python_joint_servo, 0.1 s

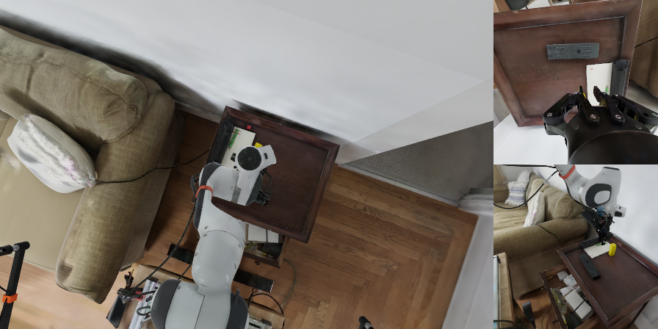R joints 5 32 -1 -112 2 145 8, 622 47 132, 1 1 -100, 10 100 1, 32. Camera 526 18 1470, 7 3 -100, 35 -94 0
arm.servo_j([0.092, 0.562, -0.020, -1.948, 0.028, 2.532, 0.132])
arm.gripper.move(0.032)

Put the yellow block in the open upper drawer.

arm.servo_j([0.077, 0.779, -0.023, -1.587, 0.028, 2.378, 0.143])
arm.gripper.move(0.073)
